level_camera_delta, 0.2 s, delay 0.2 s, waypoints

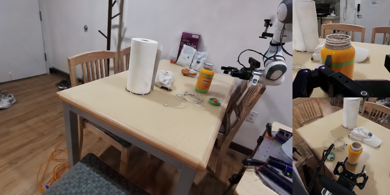R 531 245 1065, -97 1 22, 22 -2 97, 88. Camera 408, 6 43 90, 99 -14 0

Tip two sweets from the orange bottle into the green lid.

R500492497498498501499
